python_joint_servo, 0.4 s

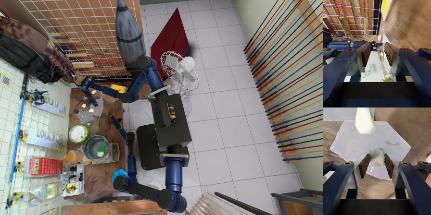R joints 157 -119 -72 -56 81 -51, 536 -426 33, 5 1 -100, 29 -96 0, 33. L joints -153 -106 58 43 -27 154, 393 -263 126, 44 -86 -26, -12 23 -97, 30. Camera 47 254 1516, -7 -34 -94, -98 19 0
right.servo_j([2.735, -2.075, -1.258, -0.982, 1.407, -0.899])
right.gripper.move(0.033)
left.servo_j([-2.670, -1.846, 1.007, 0.742, -0.468, 2.689])
left.gripper.move(0.030)

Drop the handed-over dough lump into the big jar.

right.servo_j([2.729, -2.074, -1.254, -0.977, 1.402, -0.898])
right.gripper.move(0.028)
left.gripper.move(0.029)
